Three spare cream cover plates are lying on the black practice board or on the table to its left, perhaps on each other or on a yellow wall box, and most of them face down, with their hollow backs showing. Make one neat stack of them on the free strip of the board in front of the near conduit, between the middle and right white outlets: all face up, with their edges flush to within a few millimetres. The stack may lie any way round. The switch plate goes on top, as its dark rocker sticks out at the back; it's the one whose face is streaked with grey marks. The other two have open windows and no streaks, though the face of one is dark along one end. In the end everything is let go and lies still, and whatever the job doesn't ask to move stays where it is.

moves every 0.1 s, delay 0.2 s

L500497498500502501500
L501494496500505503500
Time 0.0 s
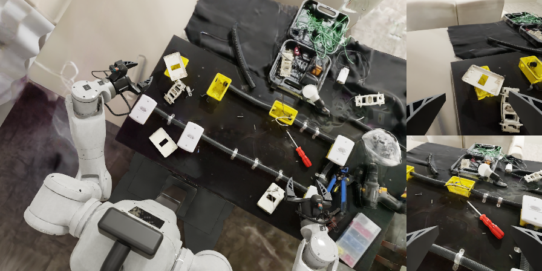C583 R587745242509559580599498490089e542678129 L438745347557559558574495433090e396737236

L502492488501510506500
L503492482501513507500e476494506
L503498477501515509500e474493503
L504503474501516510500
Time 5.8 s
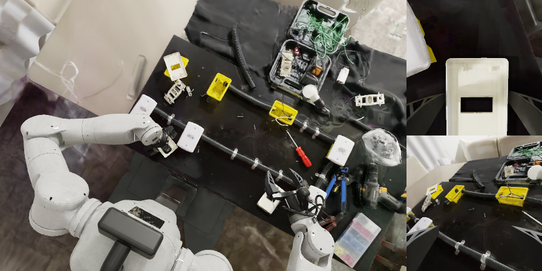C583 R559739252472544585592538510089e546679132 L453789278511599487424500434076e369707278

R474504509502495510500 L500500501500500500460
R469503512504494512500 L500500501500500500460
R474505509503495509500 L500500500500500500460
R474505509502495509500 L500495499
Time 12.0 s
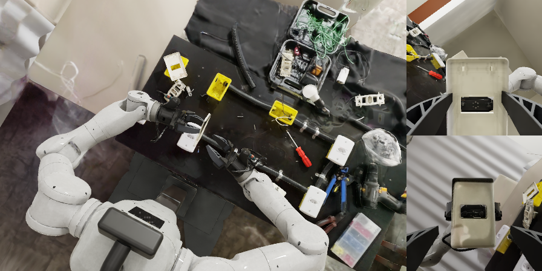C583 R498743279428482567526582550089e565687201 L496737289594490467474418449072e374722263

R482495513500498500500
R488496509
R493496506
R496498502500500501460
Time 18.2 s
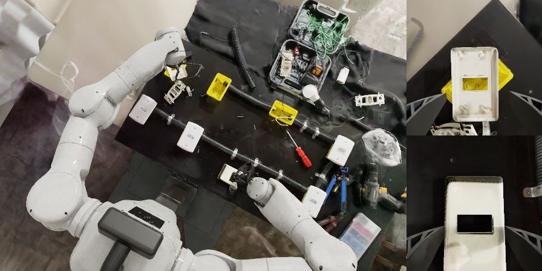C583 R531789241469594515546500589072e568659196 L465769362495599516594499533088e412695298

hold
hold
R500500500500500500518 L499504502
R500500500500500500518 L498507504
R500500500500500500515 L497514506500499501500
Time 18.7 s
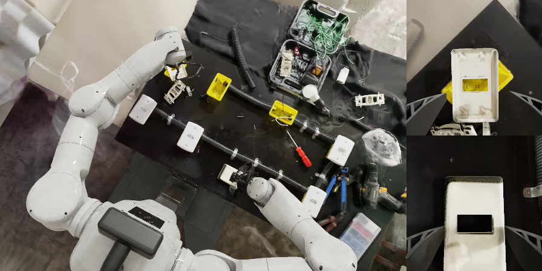C583 R531789241469594515546500589073e568659196 L465770363495599516594499534088e413695298

L497519508
R500494500 L498518506
R500489500 L498515505
R499480499500502503500 L500510503
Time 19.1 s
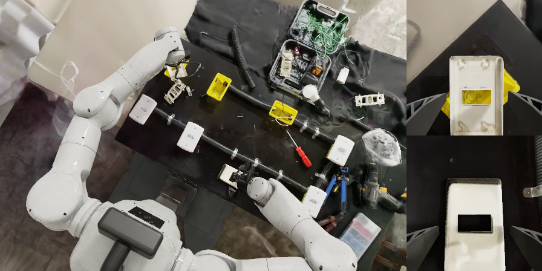C583 R531788242469594515545500589088e568658195 L463776366495598516594499535088e416695297

R499474499500503506500 L500506501
R497474503500506511500 L502502500500501500460
R495476505500508515500 L501500499500501500460
R497479507500508516500 L501500499500500500460
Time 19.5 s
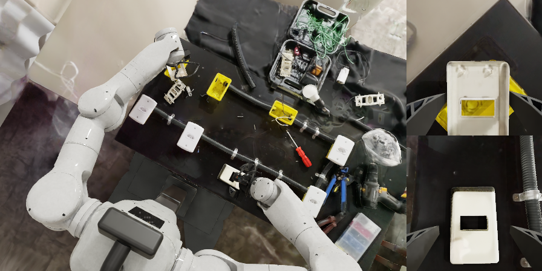C583 R529779242461591516549505587088e569656189 L463779367494598516594500535075e418695297

R496481509500509517500 L500501500500500500460
R494482512501509517500 L499495500500500500460e497494503
R493483512501508516500 L501489499500500500460e494492504
R492484512500508516500 L499478501501502498490
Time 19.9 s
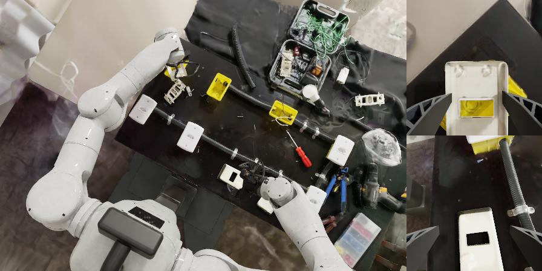C583 R526770246442578522556519581088e569657183 L463779366495599516594499534073e416695297

R492484513500508517500 L500472498502504495490
R491485513500508517500 L501471493503506490490
R491486513500509516500 L502475486503508487490
R490487513499508517500 L501481481504509486490
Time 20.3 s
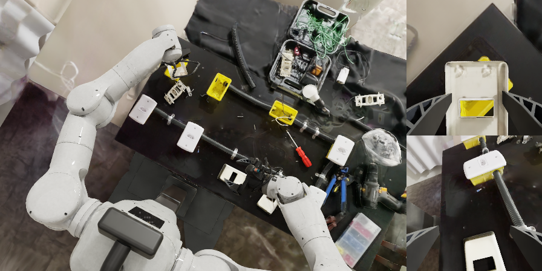C583 R522763251427561530558533574088e569660183 L465768364504598518595491528073e406693298

R490487513499508517500 L502484477504510485490
R490488514500507516500 L502486474503510485490
R488487514500507517500 L501487474503510486490
R488489514500508517500 L503488473504510486490
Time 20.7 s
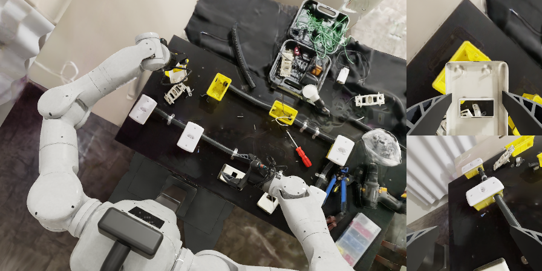C583 R517756257418541540557548567088e570665186 L468760356528593521594468513073e386693295

R487489514500508517500 L503489473504510485490
R487490513499507517500 L503491472503510486490
R487490514500507516500 L502492473503509486490
R487490514500507516500 L504492472503510486490
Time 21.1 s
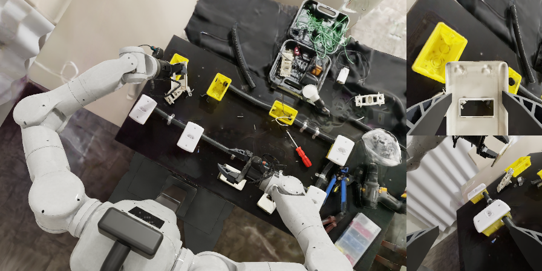C583 R512751264416520550550562560088e569671190 L471755345552583520585448497073e371692289

R486490514500507517500 L503493472503510487490
R485491515500507517500 L505492471503510486490
R484492515500507517500 L505493471503510486490
R485492514500507517500 L504494471503510486490
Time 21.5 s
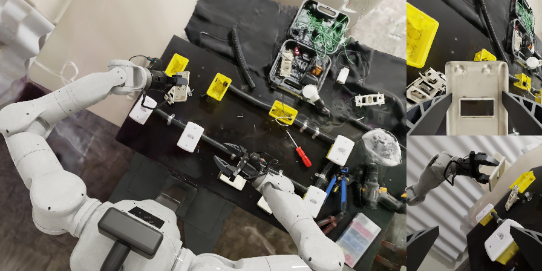C583 R507746271420499560540574555088e568678194 L475750333572568515570431482073e362690282

R485494513500506516500 L505494471503510486490
R489496509500504511500 L506495471503510486490
R492497506500503507500 L507495471503510486490
R497498503500502504500 L508495471503509486490
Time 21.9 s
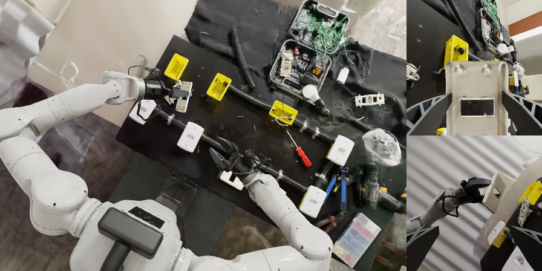C583 R502743276428483567528581552088e566685198 L479746322587549506549419468073e357689278

R498500500 L508495472503509486490
L509496471503510486490
L511495471503510486490e505518495
L513495471503510486490e508521495
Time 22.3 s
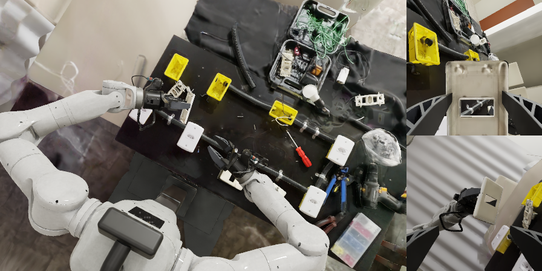C583 R501743277429480568526582551088e566687198 L483742310595530495525413458073e356692276

L514494472502510485490
Re500502495 L514495474502510485490
Re500502494 L513496478502508487490
L511497484502506491490
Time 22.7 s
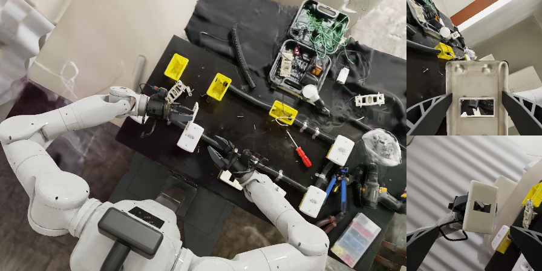C583 R500743277429480568526582551088e566687198 L488739299598509481499413452072e360699275

L510497488502505493490
L510497490502504493490
L509497491501504494490
L508498493500503495490
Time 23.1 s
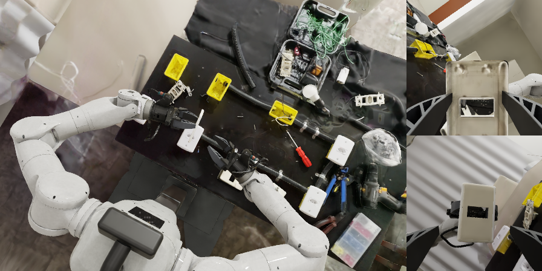C583 R501743277429480568526582551088e566688197 L492738293596498474485415449072e365705276

L506497495501502496490
L505498496501502497490
L504498497501502497490
L505498496501502497490
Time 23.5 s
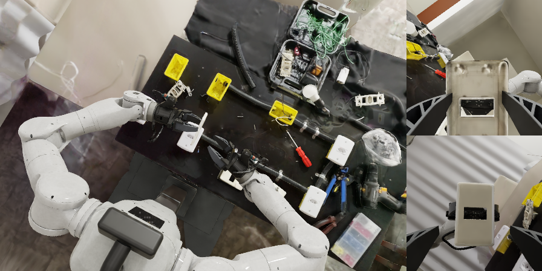C583 R501743277429480568526582551088e566688197 L494738291595493470478417449072e368707276

L506498496500502497490
L505498497500502497490
L503499498
hold
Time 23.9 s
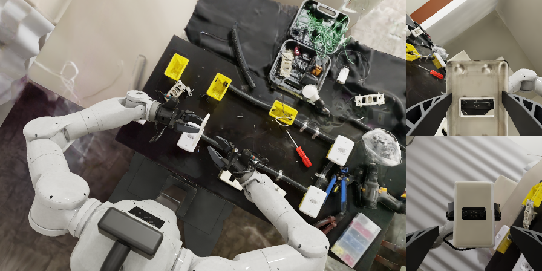C583 R501743277429480568526582551088e566688197 L495737290594490467474418450072e370709277

hold
hold
R496499503
R492499506
R483497511500499500500
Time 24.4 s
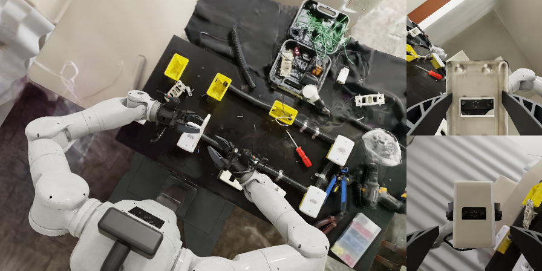C583 R501743277430481568527582551088e566688198 L496737289594490467473418450072e371709277

R478495516
R479494516
R482494514
R488496509
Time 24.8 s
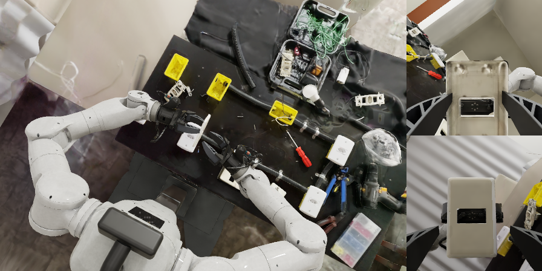C583 R494743283429481568527582550088e565689201 L496737289594489467473418450072e371709277

R492496505
R496498503500499500460
R498498502500499500460
R499499501500500500460
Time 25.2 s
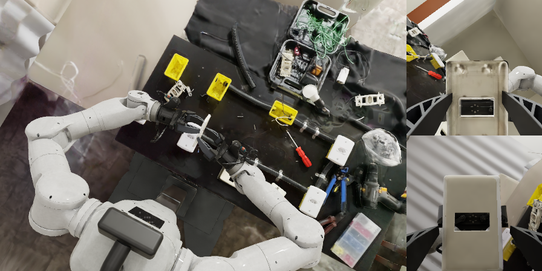C583 R491742285429481568526582551075e564689204 L496737289594489467473418450072e371709277

R499499501500500500460
R499499501500500500460
R499500501500500500460
R499500500
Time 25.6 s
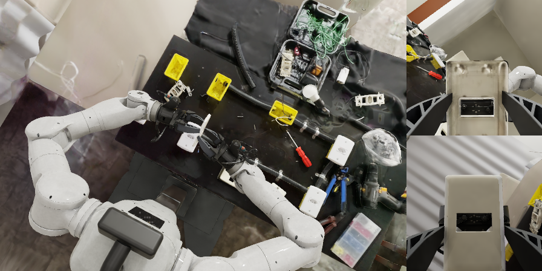C583 R491742285429481567526582551072e564689204 L496737290594489467473418449072e371709277

R499500500
R500500501 L500500499500500500518
R500500501 L500500499500500500518
R499500500 L500500500500500500515
hold
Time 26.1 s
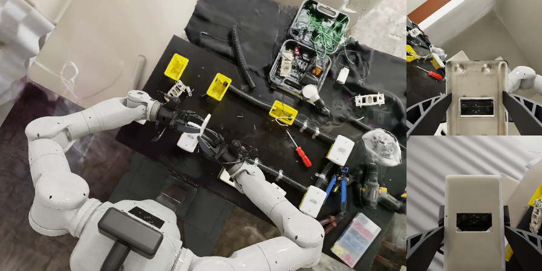C583 R491742285429481568526582550072e564689204 L496737289594489467473418449087e371709277

hold
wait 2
R503500496 L495501502
R507502493500499499490 L489501504
R514505487500497494490 L478503509
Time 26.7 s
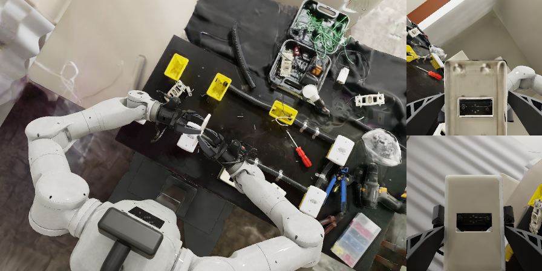C583 R491741285428481567526582551072e564688203 L496737289594489467473418450088e370709277

R520508483500496490490 L469504512
R523509482500495486490 L472504512
R522510482499494484490 L479504510
R522508482500494483490 L489502506
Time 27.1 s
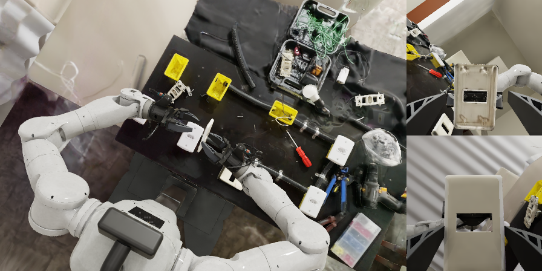C583 R497744278422490562533578554072e566683200 L486738292594489467473418450088e367707276

R521509481500493483490 L496501504
R521510482500493483490 L499499502
R521510483500493483490 L499499502
R521511482500494484490e503487480
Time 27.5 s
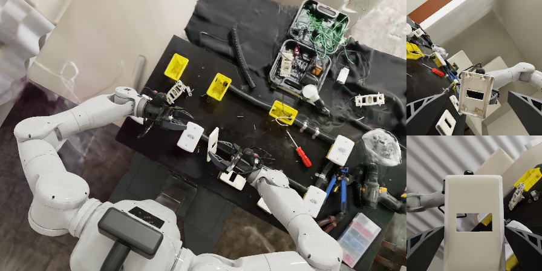C583 R505748270416511552545567558072e569675194 L483738293594489467473418450088e365705276

R521511482500494484490e502489479
R521510482500494484490
R520510483501493484490
R520512483500493484490
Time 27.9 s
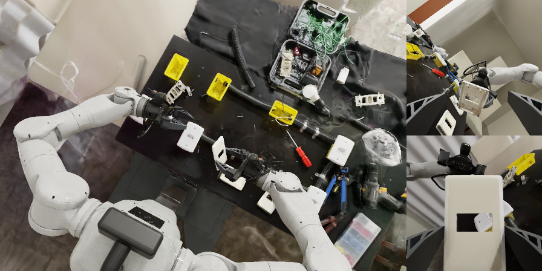C583 R513753262416532543553555564072e570669187 L483738294594489467473418450088e365705276

R520512483500493483490
R519512483500493483490
R518512483500494484490
R518512483501494484490
